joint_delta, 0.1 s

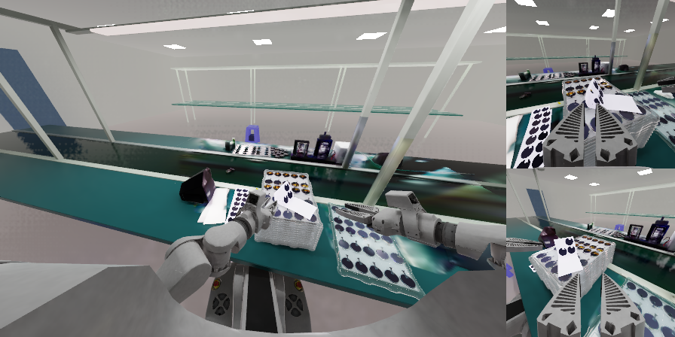R joints -120 -22 45 -136 19 -43 54, 182 -336 228, 77 43 -47, 49 -87 0, 49. L joints 100 27 31 -145 -22 46 19, 224 -51 222, 82 -46 -35, -50 -87 -1, 26. Base. Camera -235 24 658, 86 1 -51, 1 -100 0

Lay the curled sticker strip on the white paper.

R500500500500500500500501 L471489495536493497485499
